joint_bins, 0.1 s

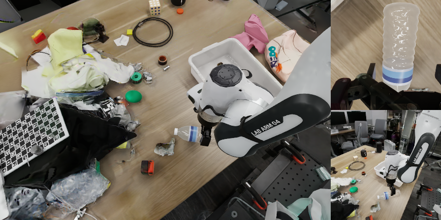R joints 11 21 3 -143 -6 163 -25, 444 122 92, -2 2 -100, -68 73 2, 84. Camera 310 406 826, 35 -28 -89, -62 -78 0

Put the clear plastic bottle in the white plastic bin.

128 128 128 128 128 128 128 255
